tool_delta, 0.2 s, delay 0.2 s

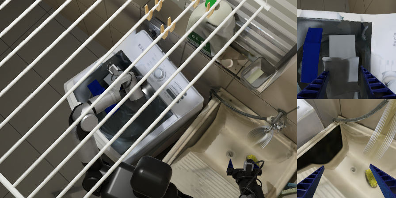R 469 1895 156, -2 60 80, 100 3 0, 103. L -137 1851 572, -25 88 41, 72 -12 69, 67. Camera 2201, 0 97 24, 100 0 0

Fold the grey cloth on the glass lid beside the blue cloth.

L514497522501492500459
